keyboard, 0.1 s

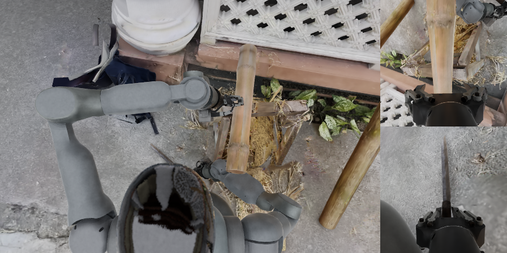R -13 1416 278, -60 79 6, 63 43 64, 25. L 169 840 437, 52 80 29, -85 50 15, 95. Camera 1428, 1 92 38, 100 -1 0

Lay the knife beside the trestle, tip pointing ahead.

R> d3 r2 w13 i1 e3 l1 x25
